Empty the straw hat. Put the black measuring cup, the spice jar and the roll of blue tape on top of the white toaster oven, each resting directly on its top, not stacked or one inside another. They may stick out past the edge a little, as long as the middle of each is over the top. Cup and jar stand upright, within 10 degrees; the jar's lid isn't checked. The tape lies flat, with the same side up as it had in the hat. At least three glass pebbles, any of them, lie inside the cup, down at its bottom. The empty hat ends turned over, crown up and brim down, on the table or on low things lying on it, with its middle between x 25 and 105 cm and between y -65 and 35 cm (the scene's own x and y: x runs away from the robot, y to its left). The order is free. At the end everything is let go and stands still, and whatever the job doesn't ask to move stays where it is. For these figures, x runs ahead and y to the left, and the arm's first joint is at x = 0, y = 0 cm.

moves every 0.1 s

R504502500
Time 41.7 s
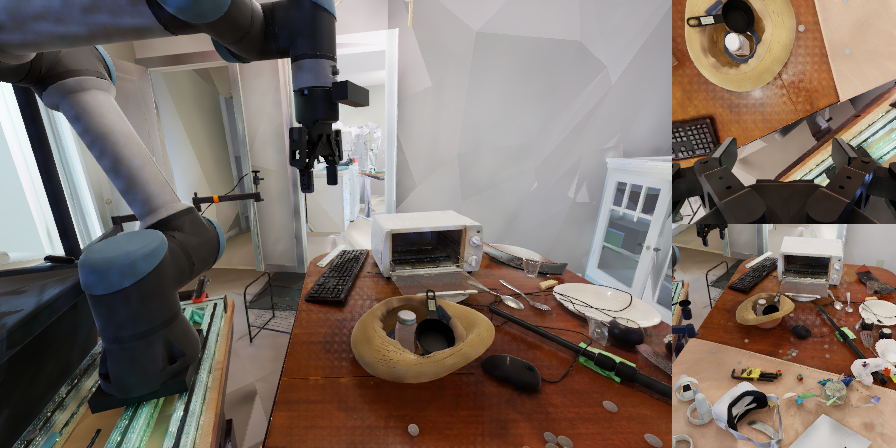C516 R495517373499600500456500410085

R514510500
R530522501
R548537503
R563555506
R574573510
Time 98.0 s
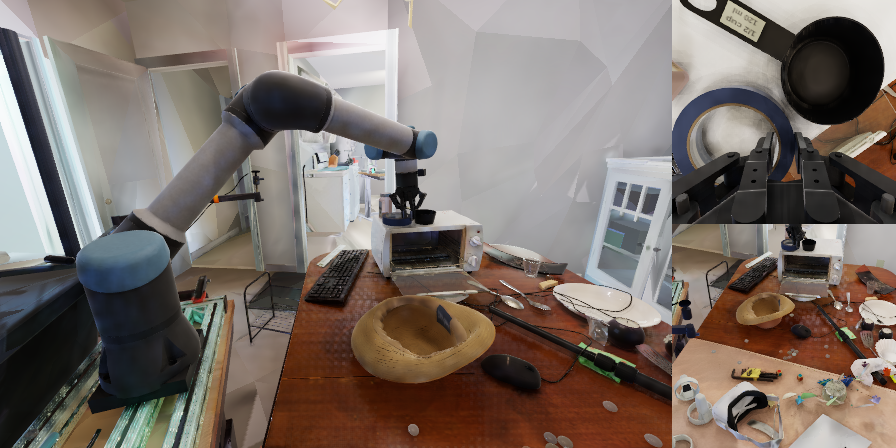C516 R564563486507600497584493445019

R499507500
R498506500
R498505500
R498505499
R498504500
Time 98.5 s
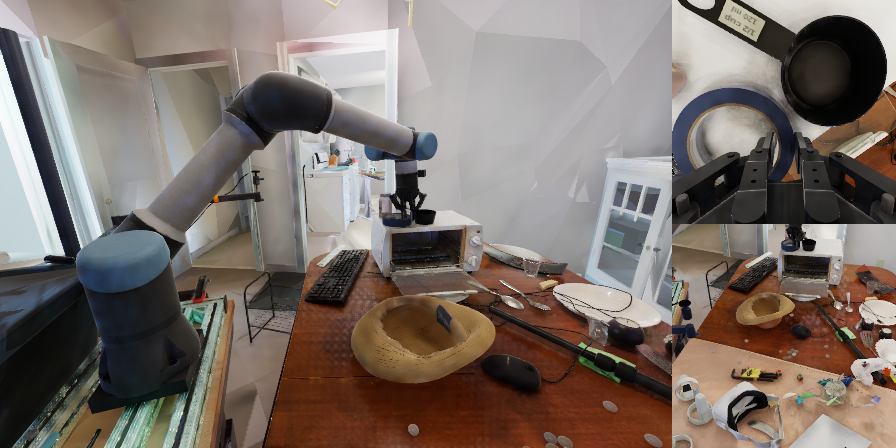C516 R564564486506600497584493445019

R498504500
R499503500
hold
hold
hold
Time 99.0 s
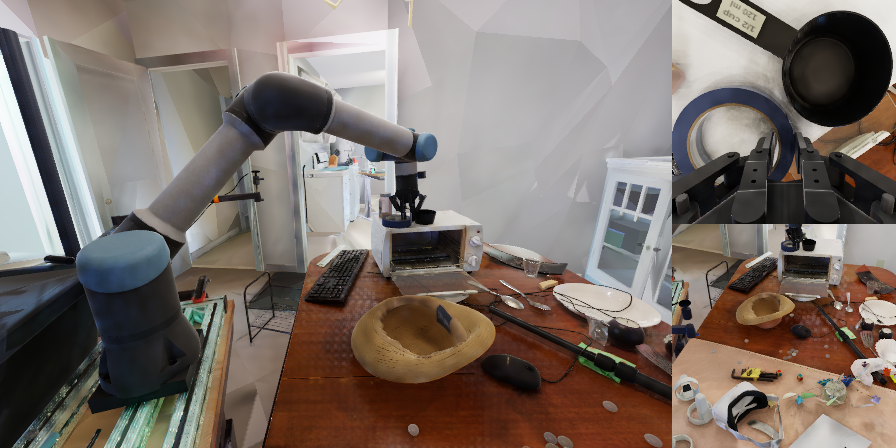C516 R564565486506600497584493445019

hold
hold
R500498500500500500525
R500498500500500500525
R500497500500500500525
R500496500500500500525
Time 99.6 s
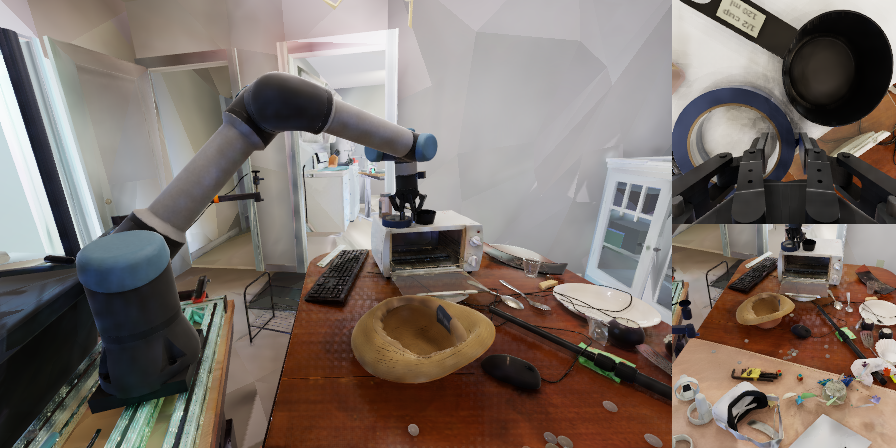C516 R564565486506600496584493445035

R500490500500500500516
R500484501
R501479501
R501474501
R501470501
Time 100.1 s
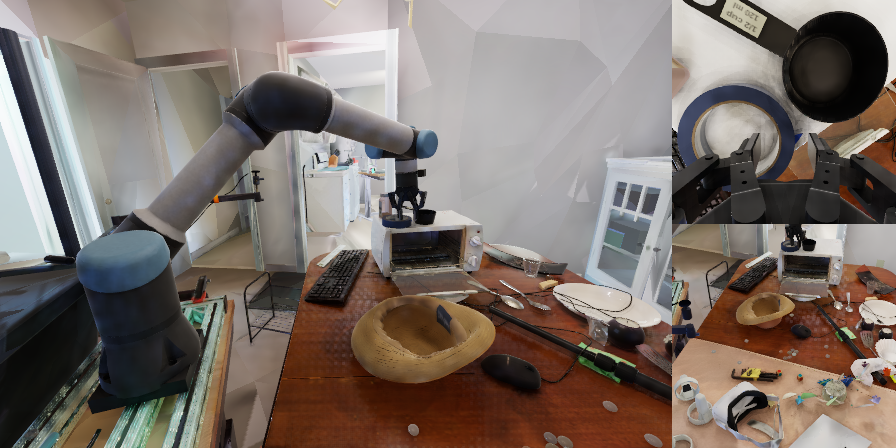C516 R563563485505600496584494445044

R501472501
R501477501
R501483501
R501487501
R501489501
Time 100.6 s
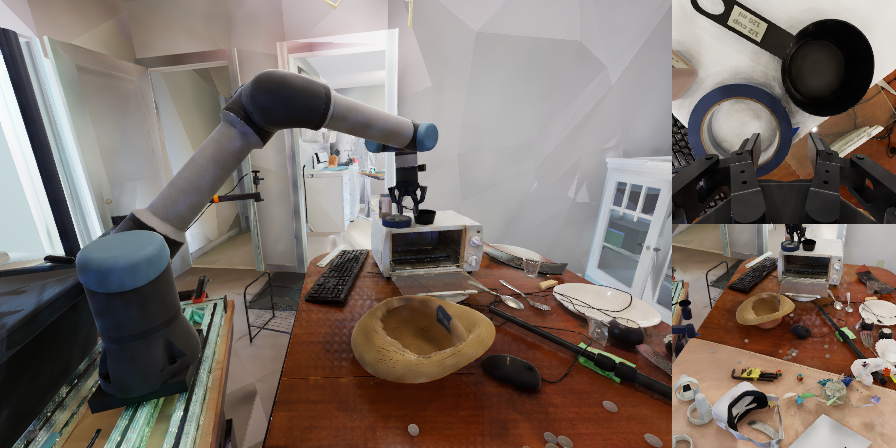C516 R563559485505600496584494445044

R501491501
R501493501
R501496501
hold
hold
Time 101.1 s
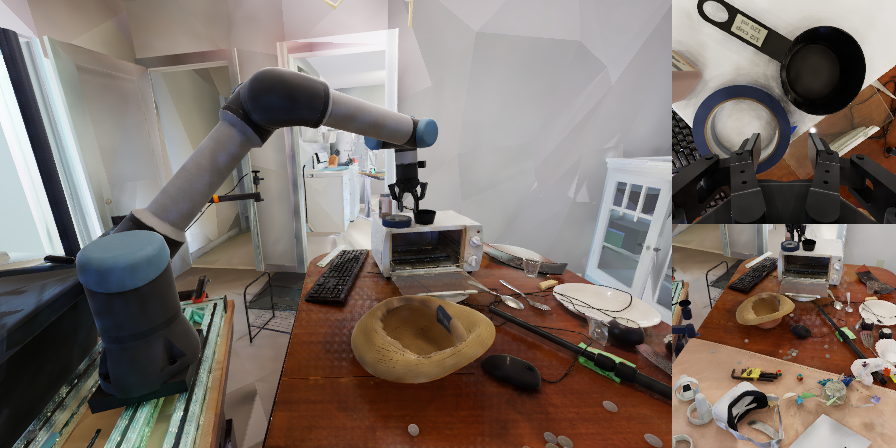C516 R564556486506600497584493445044

R500502500
R500503500
R500503499
R500503499
R500503499
R500503499
R499503499
R505506492500502500500
R519514470500506500500
R539525436500513501500
R559539393501521501500
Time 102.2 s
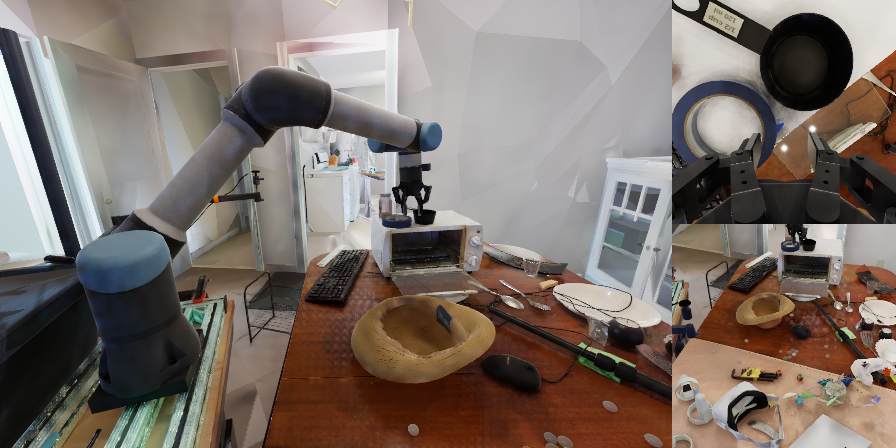C516 R568559480506600496581493442044

R552532404501519501500
R559542370501525501500
R543531399501519501500
R547541362501525501500
R534531391501520500500
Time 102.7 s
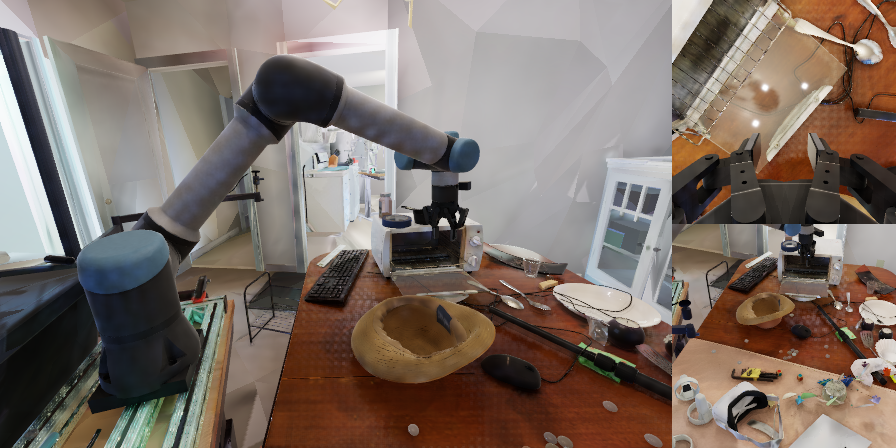C516 R584571446503600496566495425044

R534542351502527500500
R523532383502522500500
R517543345502529501500
R510532379501522501500
R500541346502529501500
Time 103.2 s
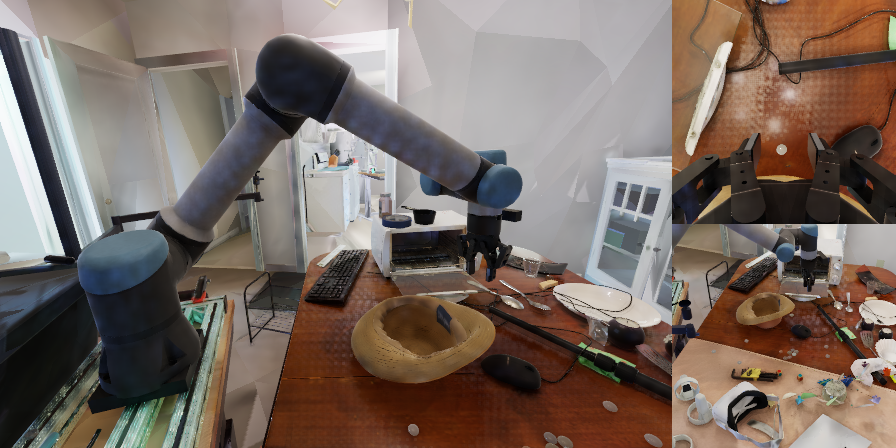C516 R591584406501600497545497411044

R497531382501522500500
R484538355502528500500
R485528389501522500500
R471534369502526500500
R476525402501520500500
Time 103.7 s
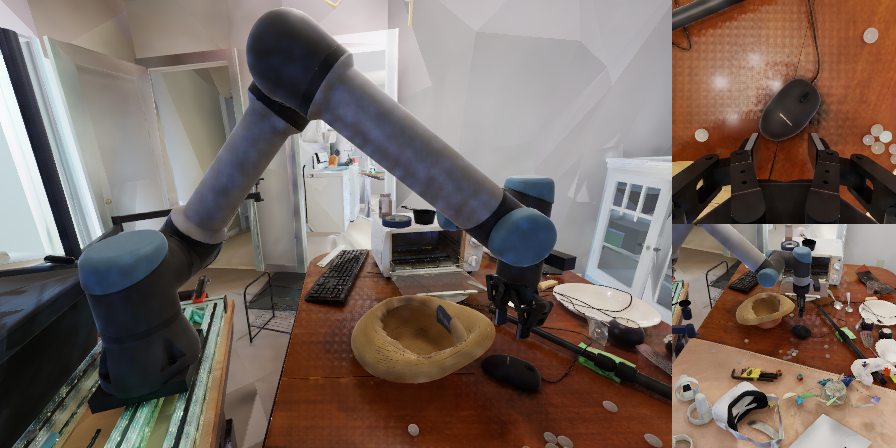C516 R588595367500600498521498402044

R464528389502524500500
R456528388502525500500
R453527393501524500500
R458521413501520500500
R470514441501514500500
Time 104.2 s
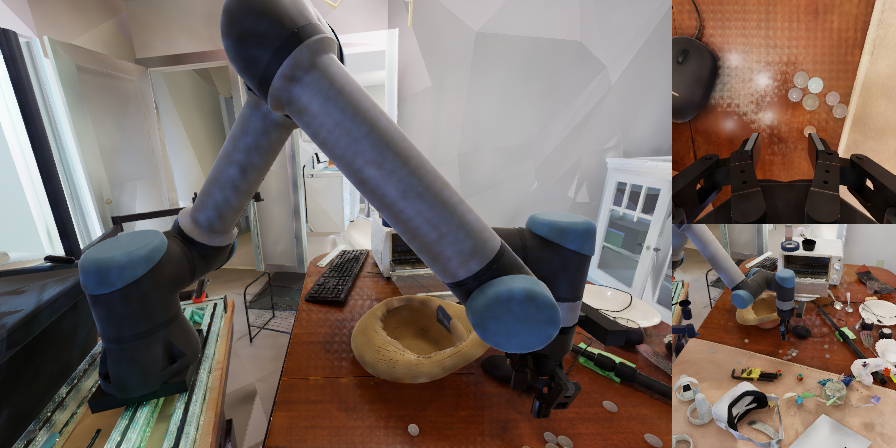C516 R576604336499600500497500400044

R482507465500509500500
R491502482500505499500
R496499491
R499498495
R500498497
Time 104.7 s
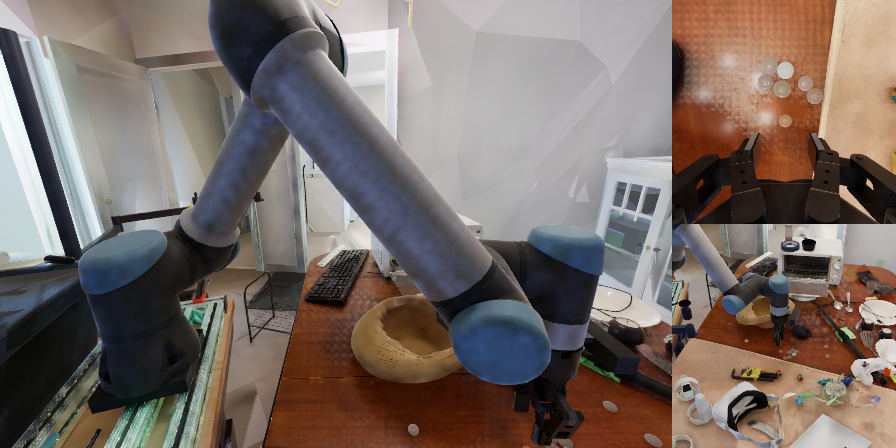C516 R573605330500600500492500400044

R500498498
R500498499
hold
hold
hold
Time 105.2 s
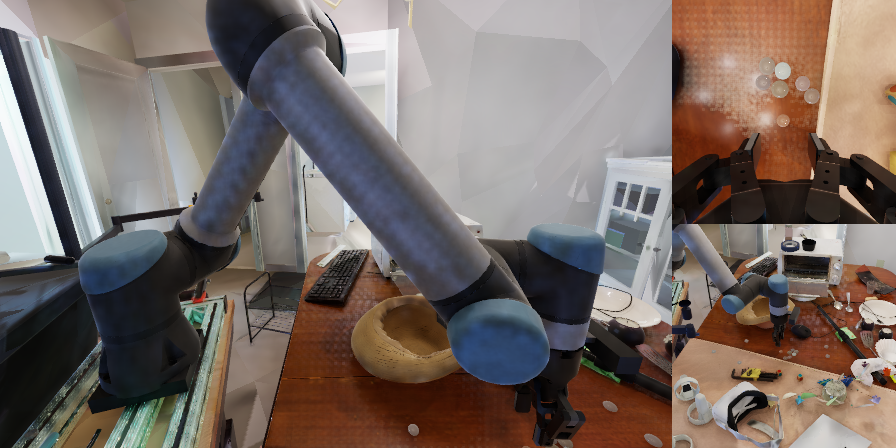C516 R573605329500600500491500400044

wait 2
R501506501
R501511501
R502515501
R502518501
R502519501
R502519501
R502518501
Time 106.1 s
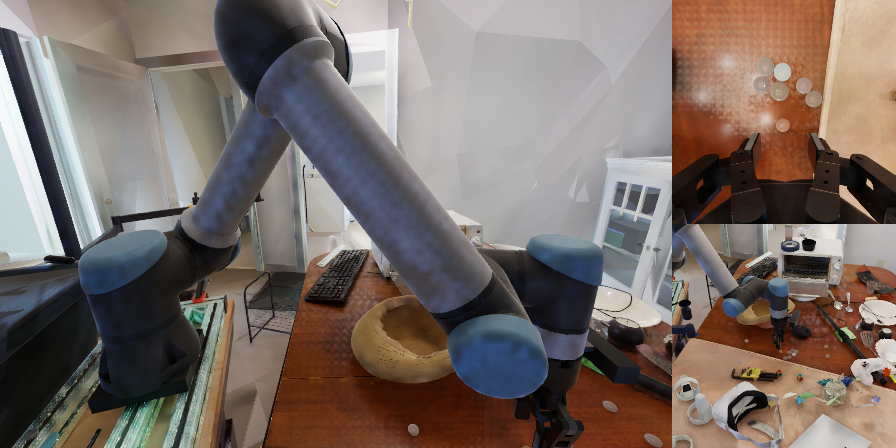C516 R573609329500600500491500400044

R502517501
R502515501
R502514502
R502513502
R502512502
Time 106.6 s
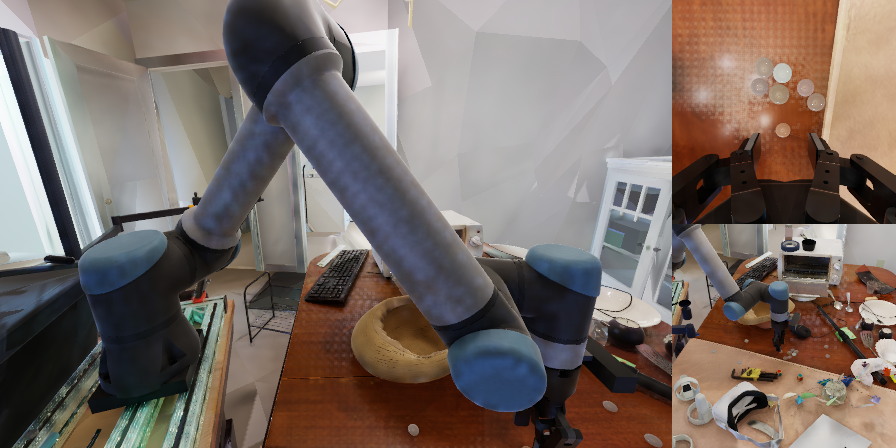C516 R573612329500600500491500400044

R502511501
R502511501
R501510501
R501509501
R501509501
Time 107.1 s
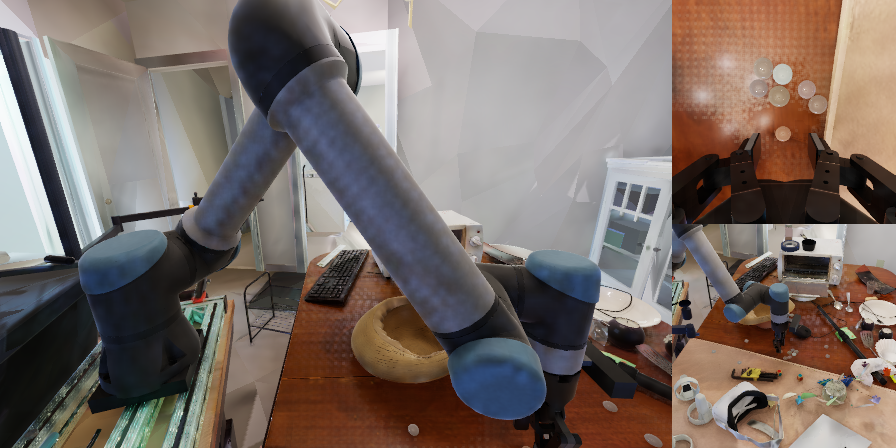C516 R574614329500600500491500400044

R501508501
R501508501
R501508502
R501508502
R502508502
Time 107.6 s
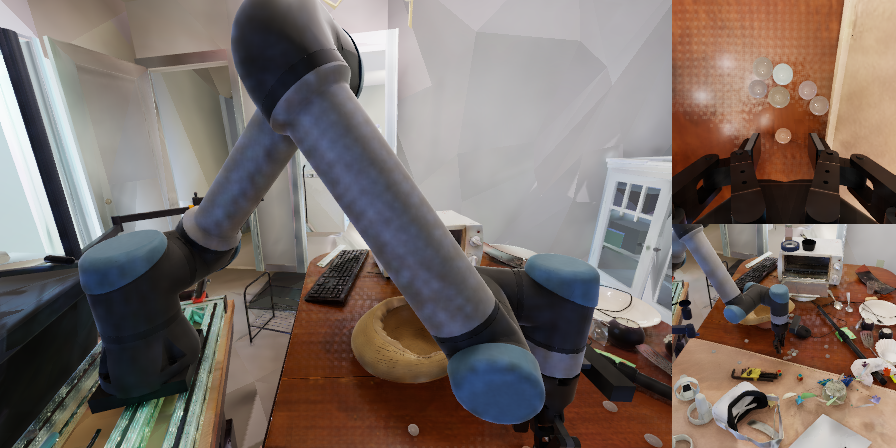C516 R574616329500600500491500400044

R502507501
R502507501
R501507501
R501508501
R501507501
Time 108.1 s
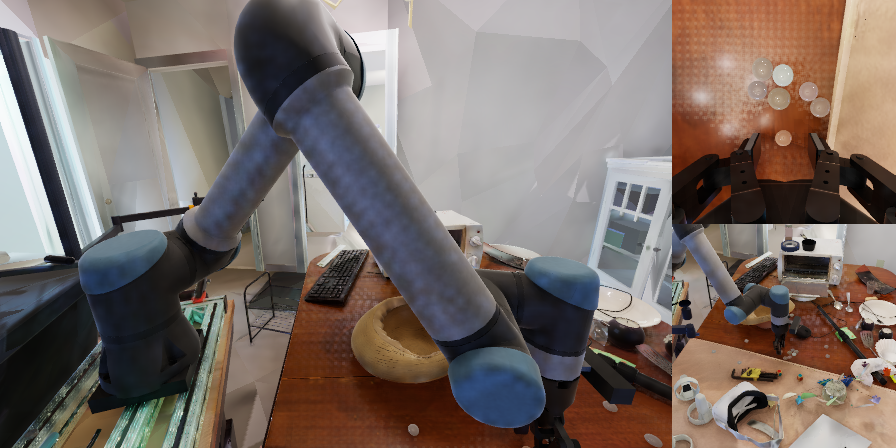C516 R574617329500600500491500400044

R501507501
R501505501
R501505501
R501504501
R501504501
R501503501
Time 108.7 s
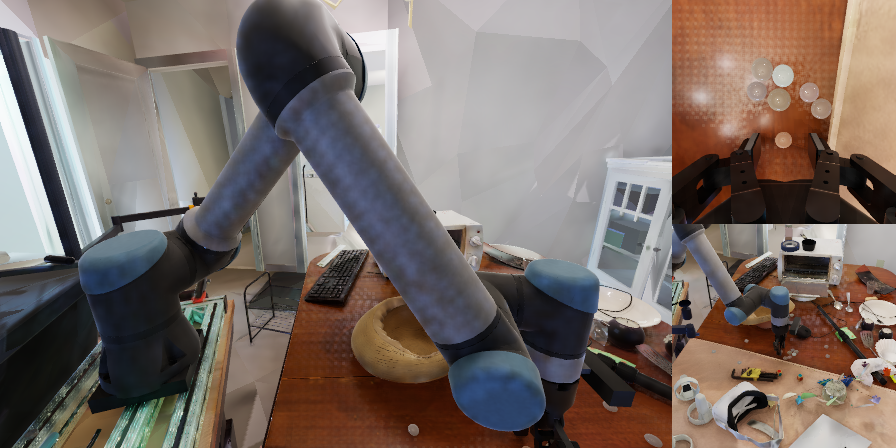C516 R574618329500600500491500400044

R501503501
hold
hold
hold
hold
hold
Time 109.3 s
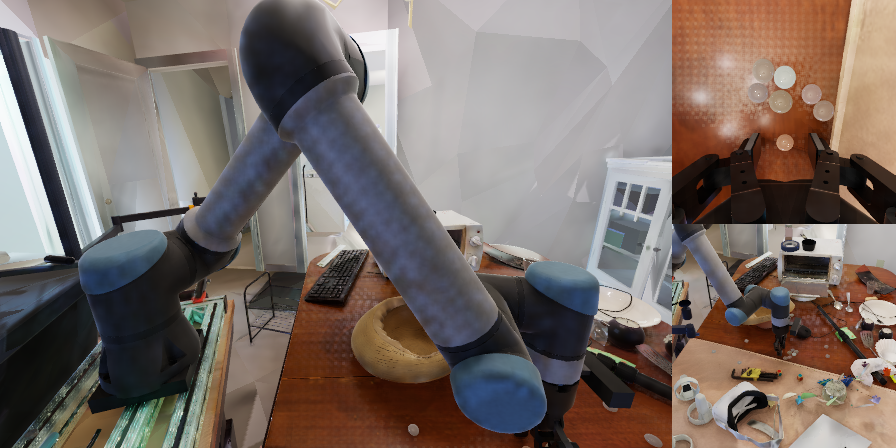C516 R574618330500600500491500400044

R499499500500500500460
R499499500500500500460
R499499500500500500460
R499499500500500500460
R500499500500500500472
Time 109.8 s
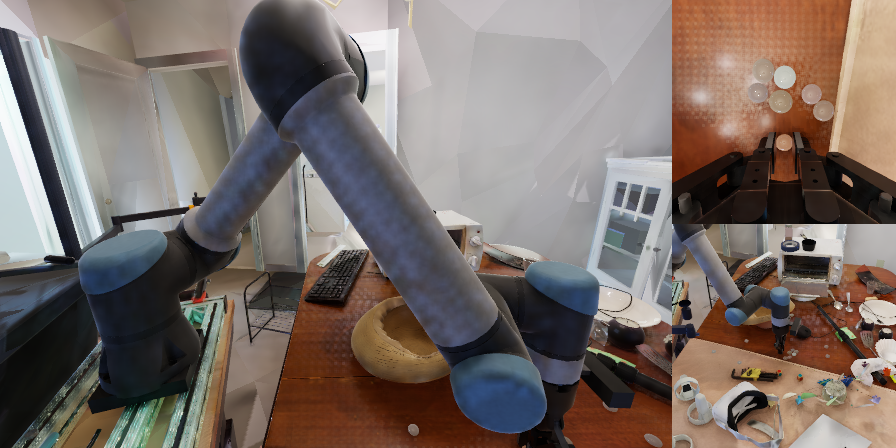C516 R574618330500600500491500400015

R500499500500500500485
R500499500500500500485
R500499500500500500485
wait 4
R500493500
R500488500
R500482500
R500485500
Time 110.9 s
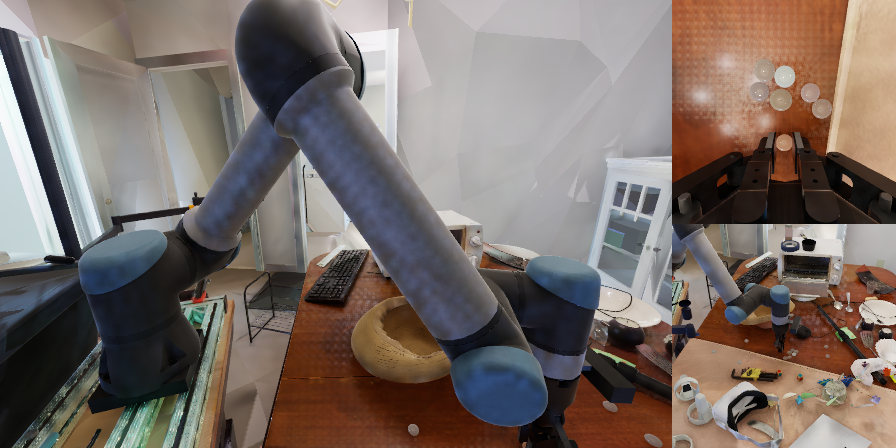C516 R574616330500600500491500400015

R500489500
R500494500
R500497500
hold
hold
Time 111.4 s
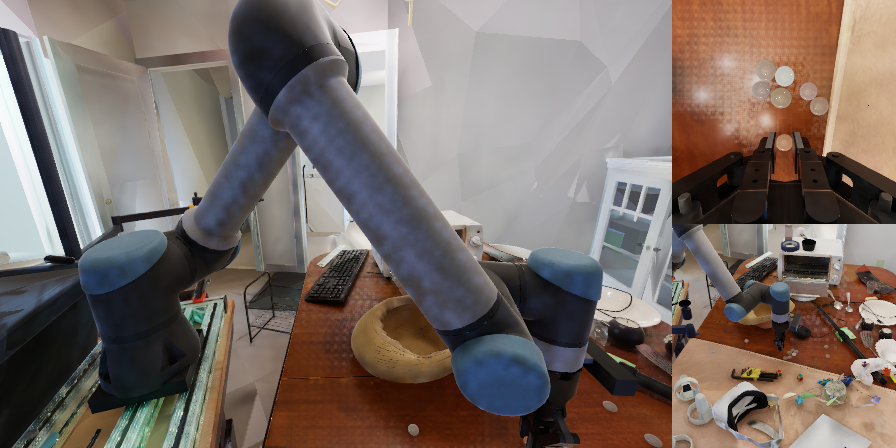C516 R574613330500600500491500400015

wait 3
R504500504500499500490
R515495516500496500490
R531488535500492499490
R550479560500487498490
R567469589500482498490
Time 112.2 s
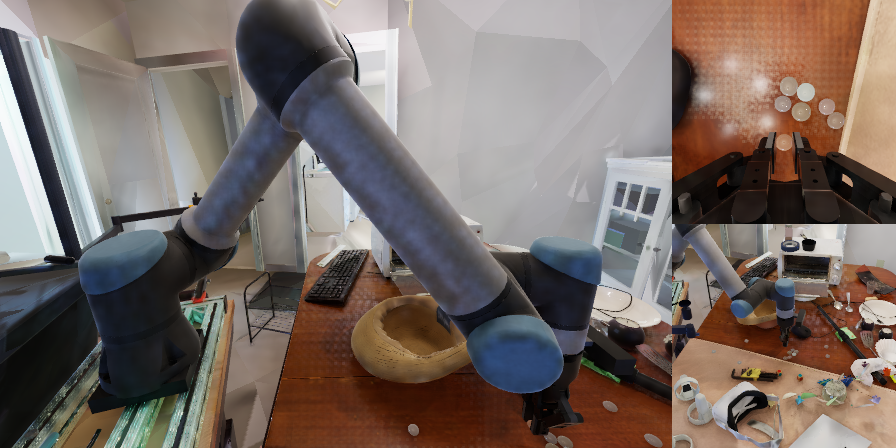C516 R580610337501600500497500400015

R578458620500478497490
R562465602500482498490
R562456626500479497490
R543468596500484498490
R543457626500480497490
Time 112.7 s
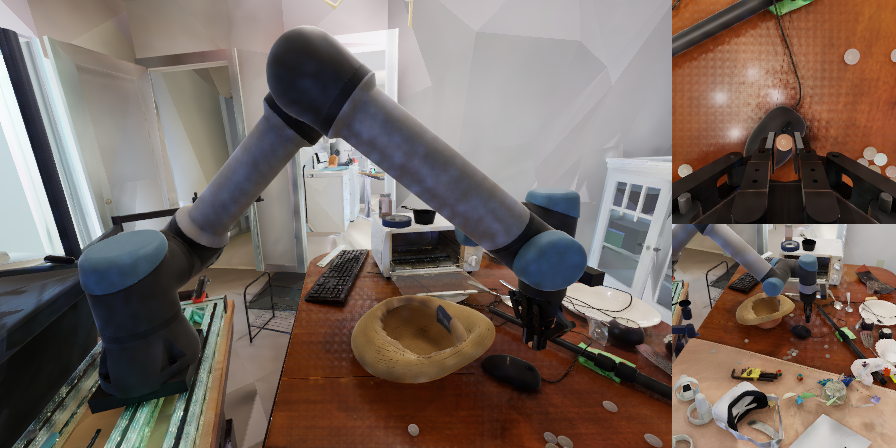C516 R600598369504600500517499402015

R531467599501485498490
R529454634501480497490
R520465605501485498490
R514451641501480498490
R508463610501485498490
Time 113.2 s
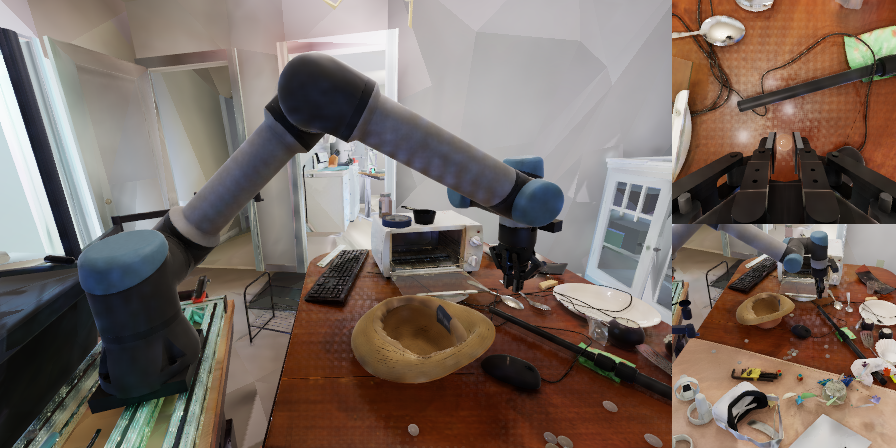C516 R608585404507600502535499406015

R498449643501480498490
R496462611501485498490
R483449640501481498490
R484462607501485498490
R470451631501482498490
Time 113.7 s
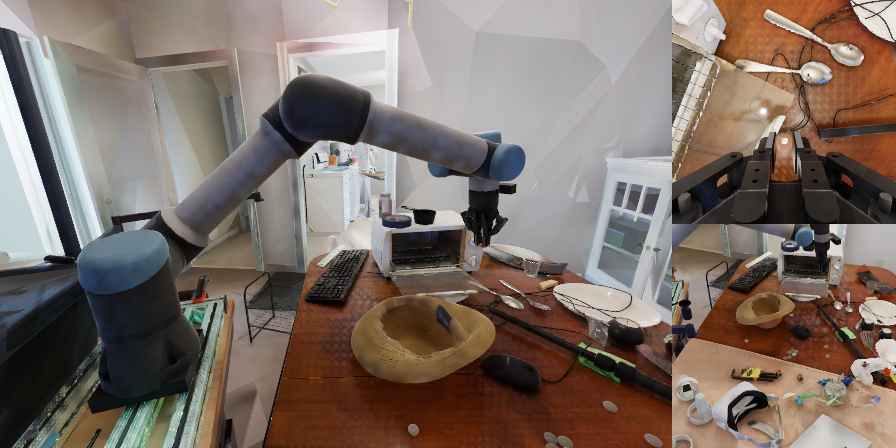C516 R606571442509600504551499414015

R474464600501486498490
R461455618501483498490
R468467589501487499490
R457461601501485499490
R450460603501485499490
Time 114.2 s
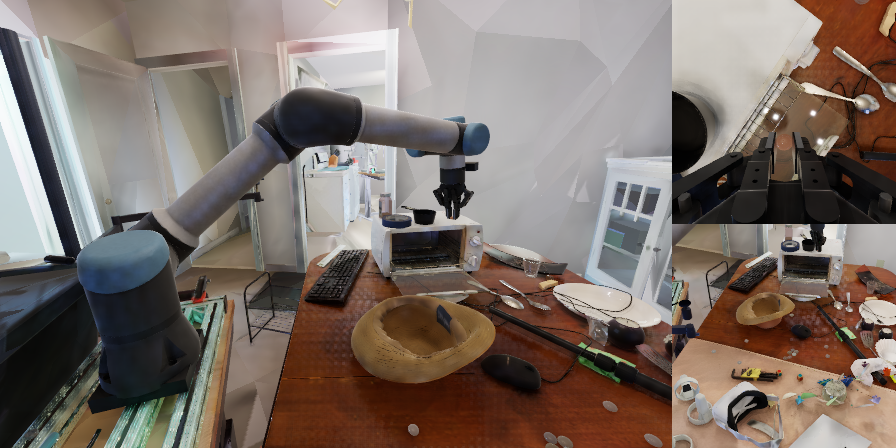C516 R595557473510599507564499423015

R448461598501486499490
R454468581501488499490
R467479555501492499490
R480489533500495500490
R489497518
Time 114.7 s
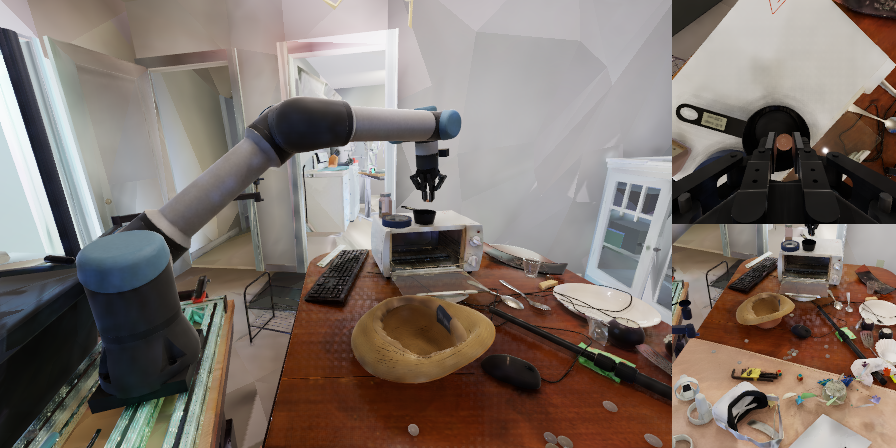C516 R583548494511599509572499431015

R495501509
R498503505
R499504502
R500504501
R501503500
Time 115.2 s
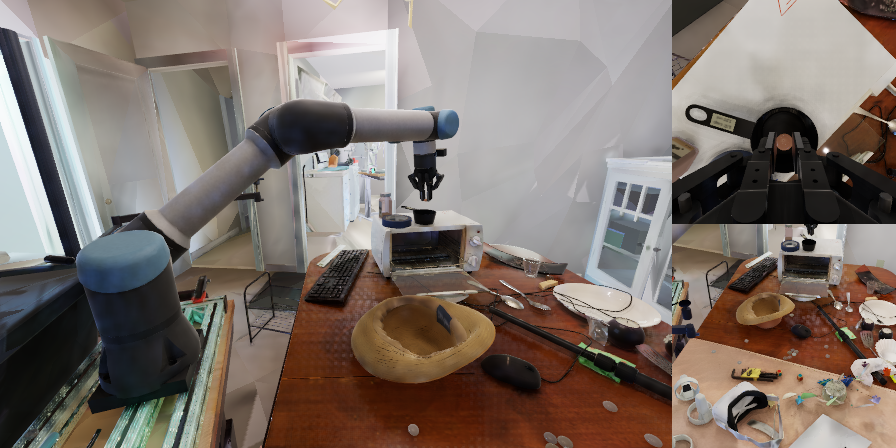C516 R582548496510599509573499431015

hold
hold
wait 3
R500513500
R500539501
R499552501
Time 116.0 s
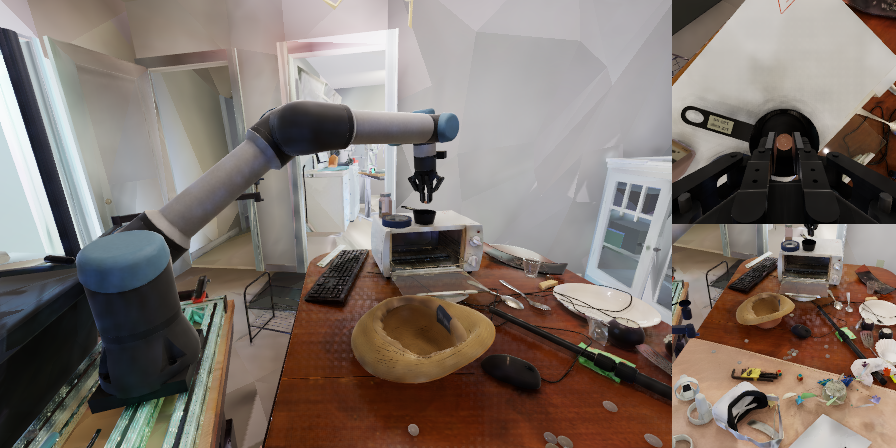C516 R583551496510599509573499431015

R499547500
R499535500
R498522500
R498512500
R498508500
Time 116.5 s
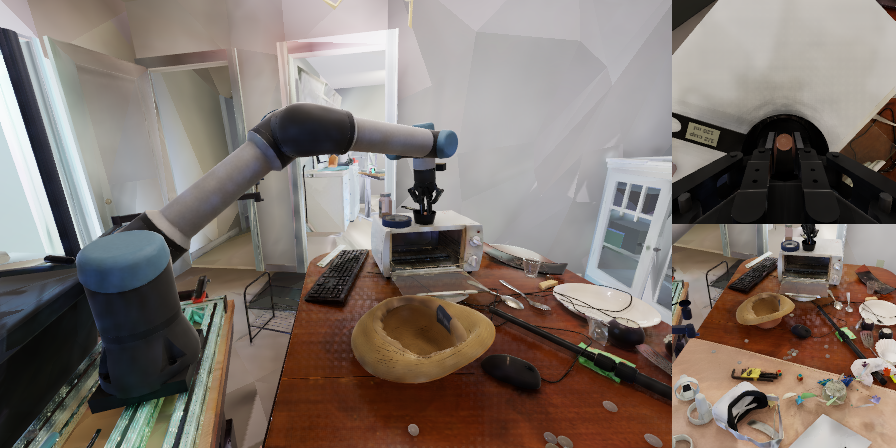C516 R583561496510599509572499431015

R498505500
R499504500
R499502500
hold
hold
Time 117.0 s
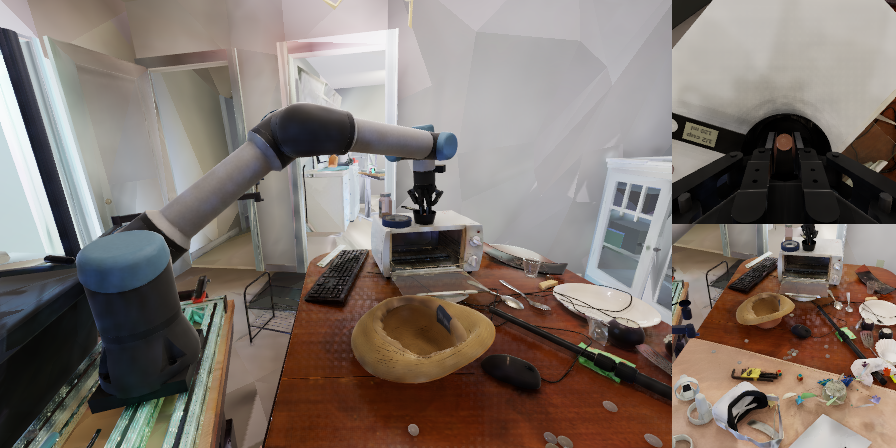C516 R582562496510599508573499431015

hold
hold
R500493500500500500514
R500487500500500500512
R500481500501500499512
R501476500501500499512
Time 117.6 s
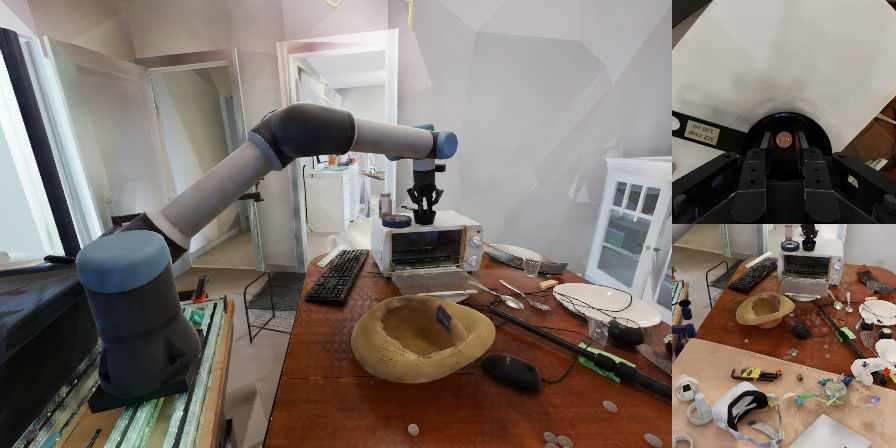C516 R582561496509599508573499431025

R501472501
R501468501
R502466501
R502464501
R502469501
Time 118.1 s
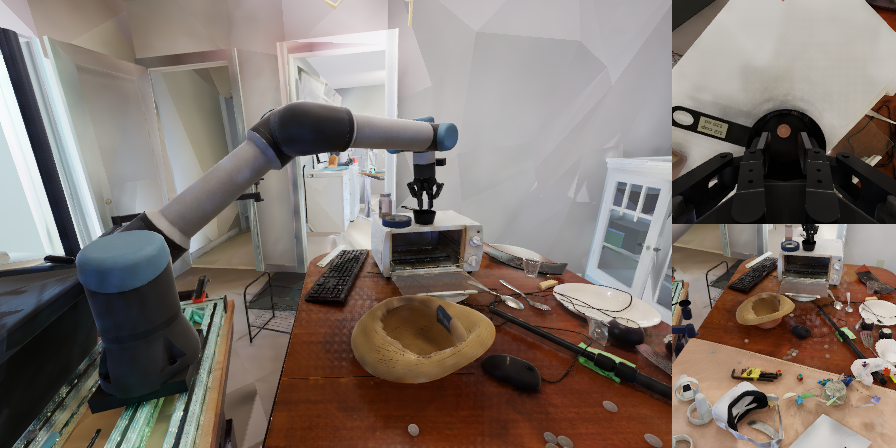C516 R582555496509599508573499431027

R501474501
R501479501
R501483500
R501486500
R501487500
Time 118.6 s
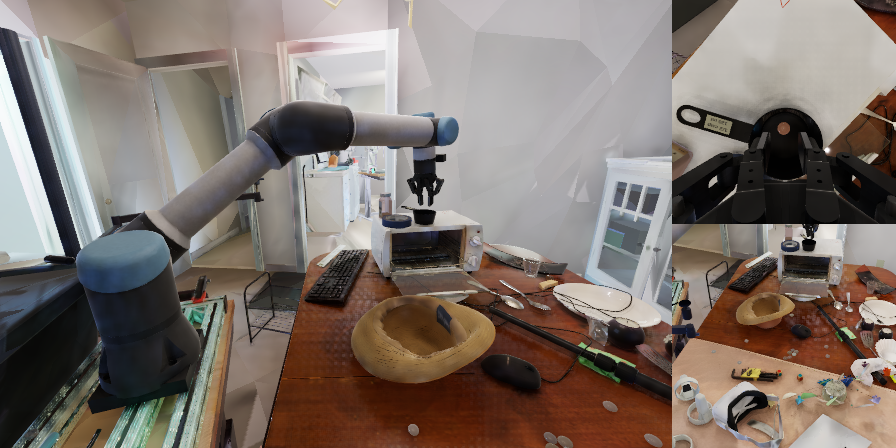C516 R582552496509599508573499431027

R501488501
R501489501
R501492500
R501495500
R501498500
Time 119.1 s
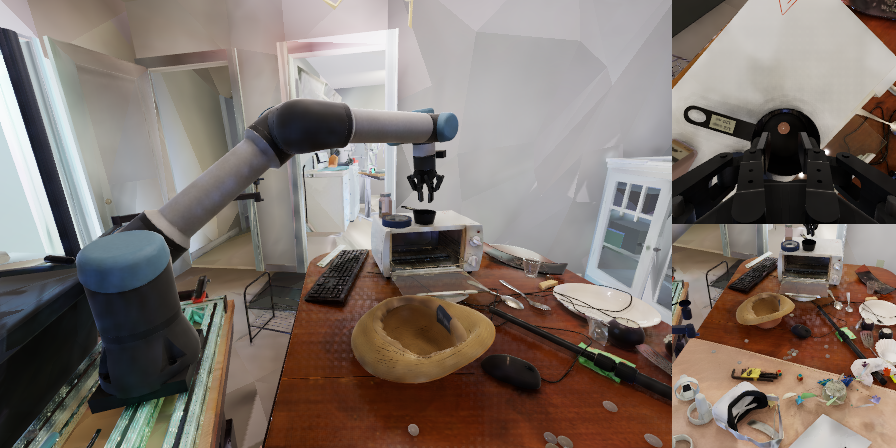C516 R582549496511599509573499431027

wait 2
R500503499
R500503499
R500503499
R500503499
R500503499
R500503499
R500503500
R500503500
R500502500
R500502500
R508507490499502501500
R530521462499506501500
R560541418498513502500
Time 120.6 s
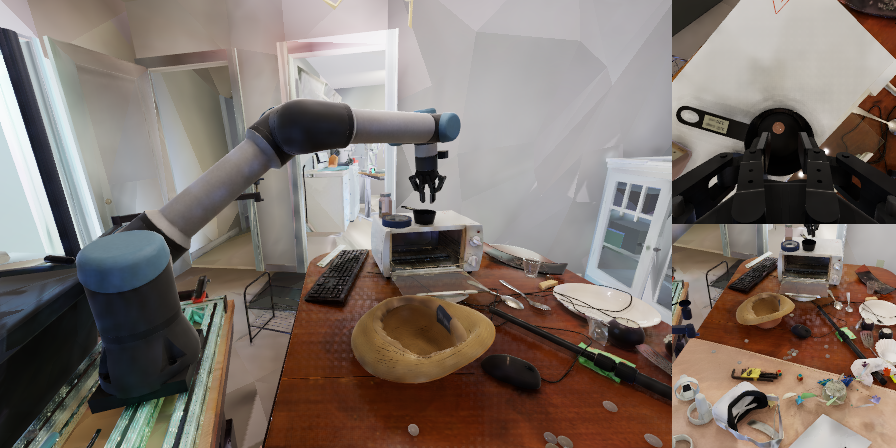C516 R585551493510599509571499430027

R556538423498512502500
R578557378498518503500
R560546402498515503500
R575565355498521504500
R556551384498516503500
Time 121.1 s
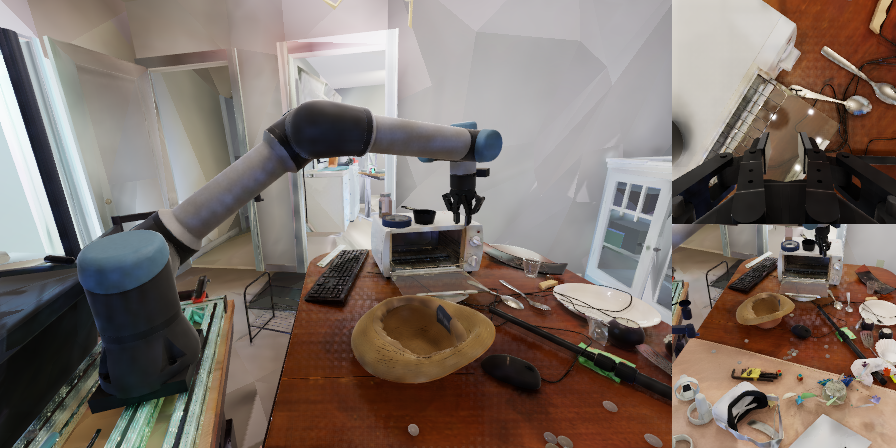C516 R606565462509599505559499419027

R541539411499512502500
R547555369498518503500
R535544396499514502500
R543566338498522504500
R531553369499518503500
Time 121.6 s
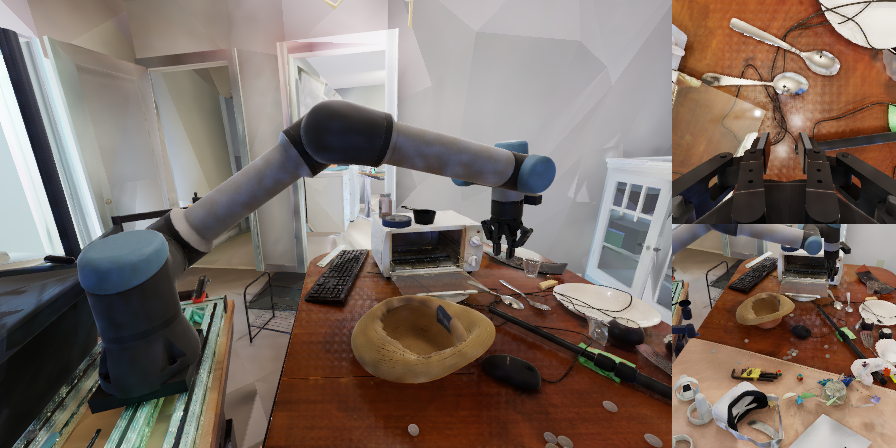C516 R620580426506600502544499410027

R522541400499513503500
R518554365499518503500
R511542395499514503500
R507558352499519504500
R503545383500515503500
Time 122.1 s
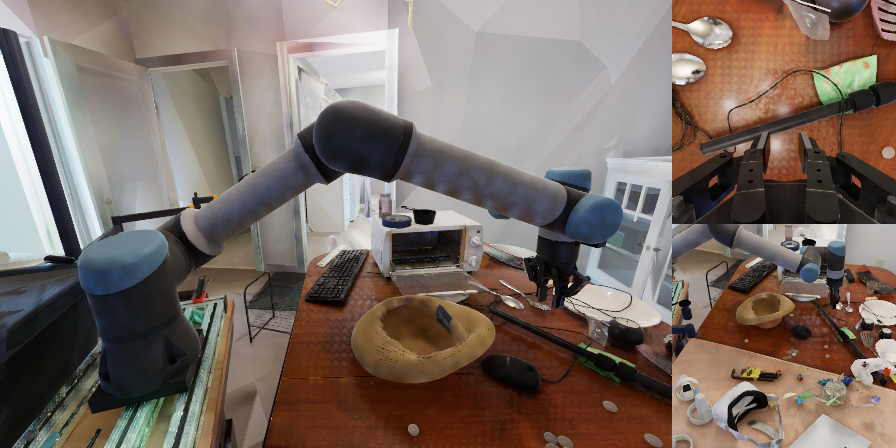C516 R625595389503600500528499404027

R496553363500518504500
R494540397500514503500
R489542394500514503500
R488535412500512502500
R490526436500509502500
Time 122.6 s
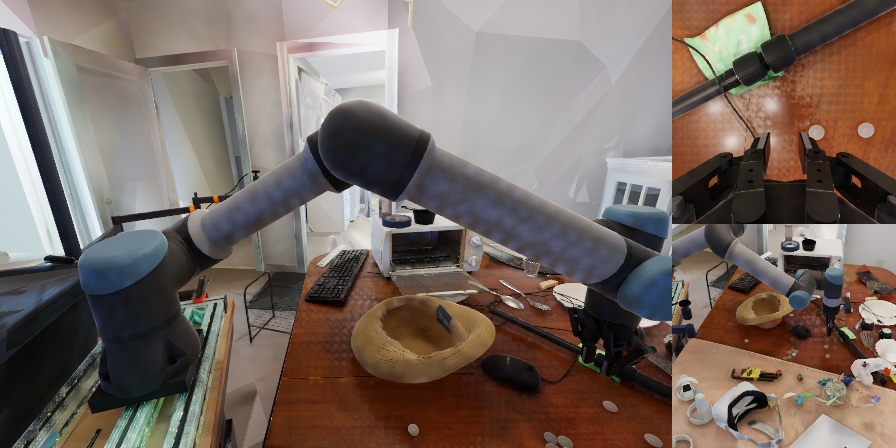C516 R624607356500600500513500401027

R493517459500506501500
R496510478500503501500
R498505489
R499503495
R499502498
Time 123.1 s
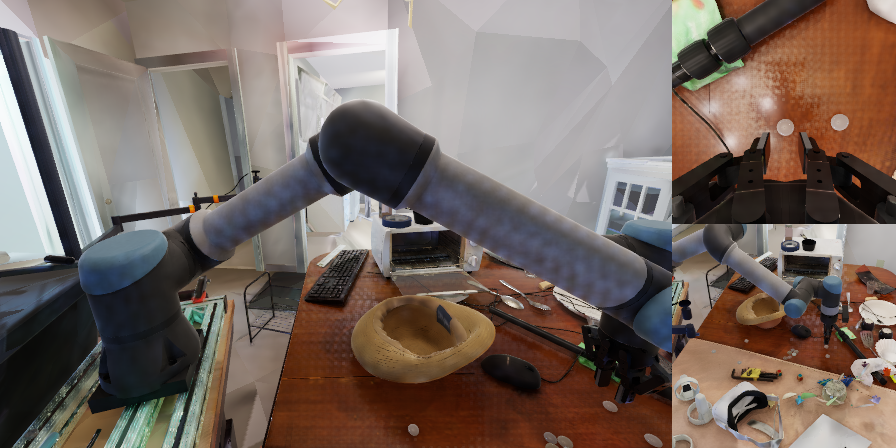C516 R623610348500600500509500400027

hold
hold
hold
hold
R500503501500500500517
R501505501500500500517
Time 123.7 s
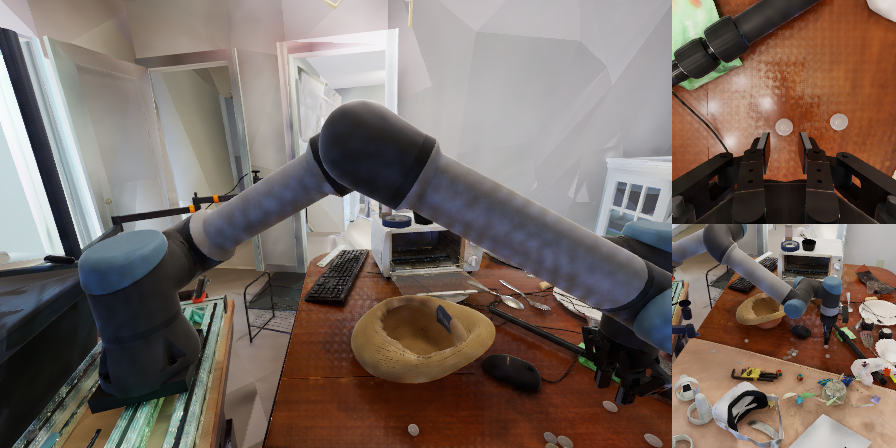C516 R623611347499600500509500400027

R501507501500500500517
R502508501500500500516
R503508501
R503507501
R504506501
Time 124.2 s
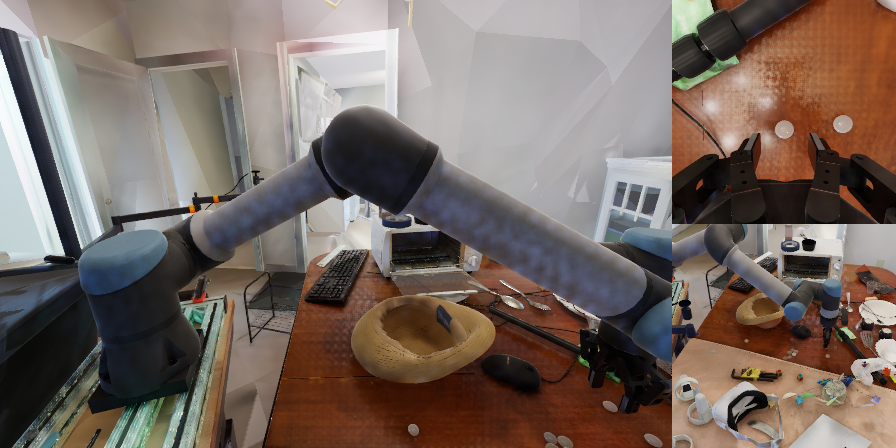C516 R622614347499600500509500400044

R504505501
R504504501
R504503501
R504502501
R504502501
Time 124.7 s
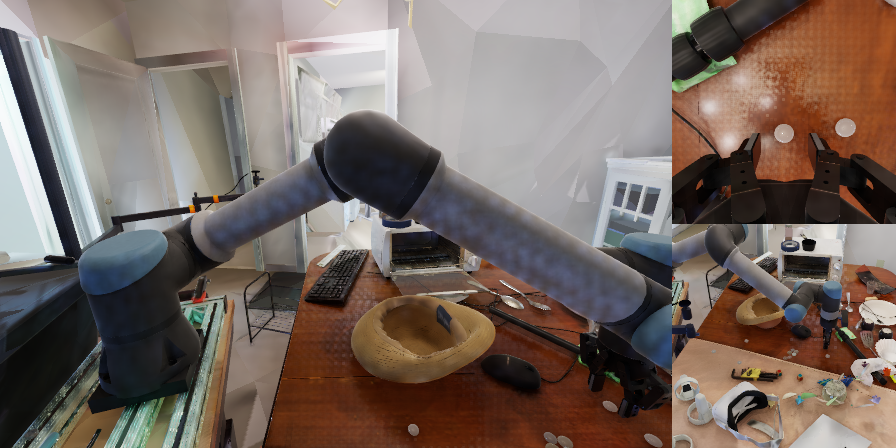C516 R623616347498600500509500400044

R503501501
R503501501
R503501501
R503501501
R504502501
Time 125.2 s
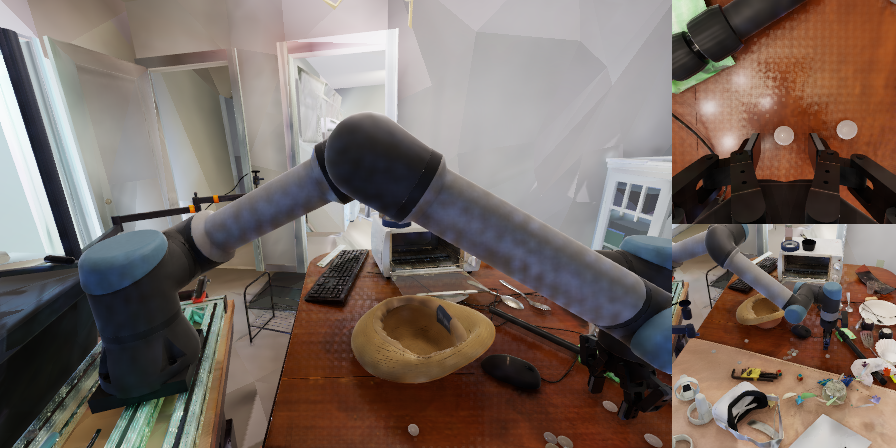C516 R623617347499600500509500400044

R504502501
R504502501
R504501501
R504501501
R503500501
